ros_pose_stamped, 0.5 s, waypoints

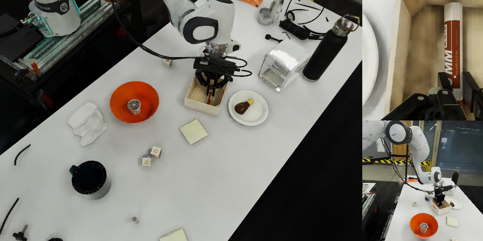R 656 101 23, 19 -31 -93, -93 -36 -7, 17. Camera 886 -445 903, -26 38 -89, 82 57 1
pose: {position: {x: 0.6561, y: 0.1007, z: 0.0227}, orientation: {x: 0.808, y: -0.559, z: 0.170, w: 0.076}}
gripper: {position: 0.0166}

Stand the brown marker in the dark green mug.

pose: {position: {x: 0.6445, y: 0.0624, z: 0.1186}, orientation: {x: 0.734, y: -0.656, z: 0.162, w: 0.072}}
gripper: {position: 0.0002}
